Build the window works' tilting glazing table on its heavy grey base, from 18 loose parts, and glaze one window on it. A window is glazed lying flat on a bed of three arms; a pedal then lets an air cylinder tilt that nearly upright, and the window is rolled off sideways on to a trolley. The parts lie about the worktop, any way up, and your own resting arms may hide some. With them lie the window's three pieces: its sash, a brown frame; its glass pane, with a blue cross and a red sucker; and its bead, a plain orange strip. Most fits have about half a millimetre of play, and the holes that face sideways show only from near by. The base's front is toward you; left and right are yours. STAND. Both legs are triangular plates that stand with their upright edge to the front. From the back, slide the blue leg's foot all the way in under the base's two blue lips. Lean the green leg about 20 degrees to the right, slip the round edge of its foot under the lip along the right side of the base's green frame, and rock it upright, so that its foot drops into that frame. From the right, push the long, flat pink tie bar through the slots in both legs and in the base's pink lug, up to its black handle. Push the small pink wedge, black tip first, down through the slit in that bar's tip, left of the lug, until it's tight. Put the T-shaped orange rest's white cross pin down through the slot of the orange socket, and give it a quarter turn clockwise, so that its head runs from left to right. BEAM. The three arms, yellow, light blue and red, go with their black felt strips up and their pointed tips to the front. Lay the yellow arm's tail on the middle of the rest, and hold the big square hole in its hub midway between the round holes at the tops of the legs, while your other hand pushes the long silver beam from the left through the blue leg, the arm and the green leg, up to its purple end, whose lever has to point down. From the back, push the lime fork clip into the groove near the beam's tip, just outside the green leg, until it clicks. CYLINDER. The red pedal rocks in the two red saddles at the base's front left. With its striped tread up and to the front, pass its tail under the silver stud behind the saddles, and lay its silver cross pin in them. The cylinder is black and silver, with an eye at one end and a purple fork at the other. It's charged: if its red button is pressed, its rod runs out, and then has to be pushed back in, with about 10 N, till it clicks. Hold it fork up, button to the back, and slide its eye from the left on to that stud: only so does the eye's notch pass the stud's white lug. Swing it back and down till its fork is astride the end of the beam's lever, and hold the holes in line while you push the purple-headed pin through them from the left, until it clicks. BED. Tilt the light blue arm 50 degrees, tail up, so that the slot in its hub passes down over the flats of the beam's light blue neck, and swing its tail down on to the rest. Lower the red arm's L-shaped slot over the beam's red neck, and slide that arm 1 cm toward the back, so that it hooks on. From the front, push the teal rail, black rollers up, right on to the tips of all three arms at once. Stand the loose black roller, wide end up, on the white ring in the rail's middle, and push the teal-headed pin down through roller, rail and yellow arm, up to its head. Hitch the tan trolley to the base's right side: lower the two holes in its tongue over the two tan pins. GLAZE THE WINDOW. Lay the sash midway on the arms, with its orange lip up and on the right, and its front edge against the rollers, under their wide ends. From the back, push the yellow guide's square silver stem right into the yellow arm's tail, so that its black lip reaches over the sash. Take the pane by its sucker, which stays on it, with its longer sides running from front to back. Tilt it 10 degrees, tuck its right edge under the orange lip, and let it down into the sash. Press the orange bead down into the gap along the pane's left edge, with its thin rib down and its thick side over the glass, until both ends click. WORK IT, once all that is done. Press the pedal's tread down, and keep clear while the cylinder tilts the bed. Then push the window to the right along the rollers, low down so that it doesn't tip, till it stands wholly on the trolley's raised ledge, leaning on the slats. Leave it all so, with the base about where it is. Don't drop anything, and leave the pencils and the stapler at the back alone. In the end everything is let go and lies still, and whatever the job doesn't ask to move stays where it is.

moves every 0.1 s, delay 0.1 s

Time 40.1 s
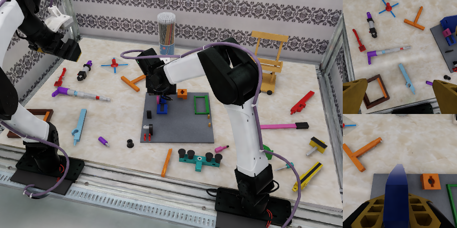C543 R485666464502569572600499498012 L409623450522588542590498457092

L487506498495495505500
L489506499495496505500
L489506499496496505500
L490506500496496504500
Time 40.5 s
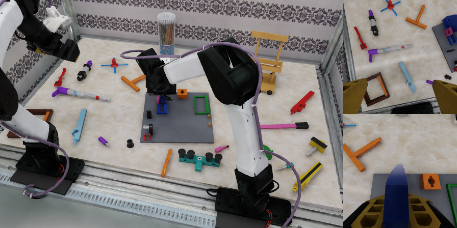C543 R485666464502569572600499498012 L408623449521588542591498458092

L490506500496497504500
L492505500496497503500
L494505501497498502500
L497504501497499502500
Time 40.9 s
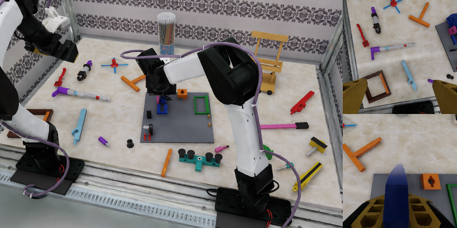C543 R485666464502569572600499498012 L406624449517590541592500461092

L498504501
L500502501
hold
hold
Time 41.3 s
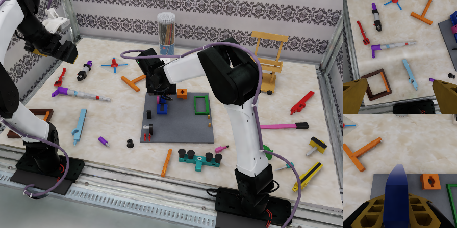C543 R485666464502569572600499498012 L406625449516591539592500461092

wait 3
R501502499498500500490
R501504499497500501490
R500506497496499500490
R498507495496499500490
R497505495498499501490
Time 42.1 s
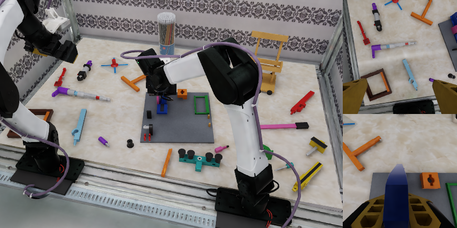C543 R485667463503570571600498498012 L406625449516591539592500462092

R496502496
R496501496
R497502497
R498501497
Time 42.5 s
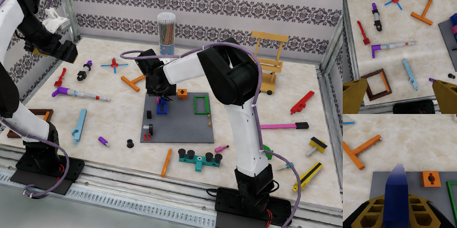C543 R485667463503570571600499497012 L406625449516591539592500462092

R498502498
R499503496
R499503494
R499504493
R499505492498498500490
R499505491497498500490
R499506489497498500490
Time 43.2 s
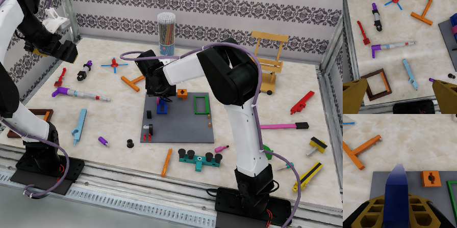C543 R485667463503570572600499497012 L406625449516591539592500462092

R499506487496497499490
R499507485496497499490
R500507486495497499490
R500506487495497499490
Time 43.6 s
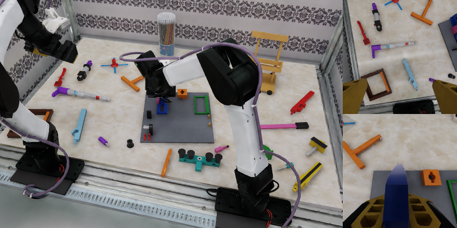C543 R484667462503569572600499497012 L406625449516591539592500462092

R501506488495497499490
R501506488495497499490
R501506488495497499490
R501506488495497499490
R501506490495498499490
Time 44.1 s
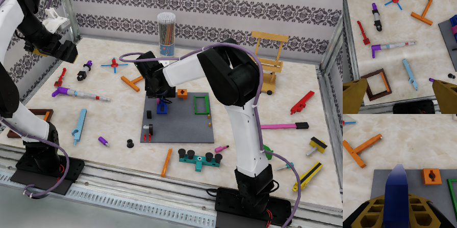C543 R484667461502570572600499497012 L406625449516591539592500462092

R501506492496498499490
R500505493496498499490
R501505494497498499490
R501505494497499499490
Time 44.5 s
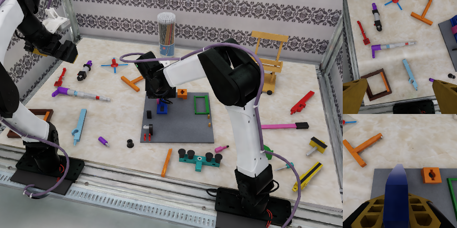C543 R484667461502570572600500498012 L406625449516591539592500462092

R501505495497499499490
R501505495497499499490
R501505496497499498490
R501505496497499498490
R501505496497499498490
R501504496
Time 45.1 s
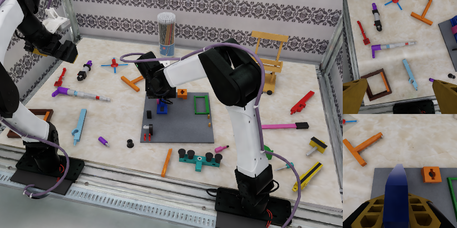C543 R484667460502570571600500498012 L406625449516591539592500462092

R501504497
R501504497
R501504498
R501504498
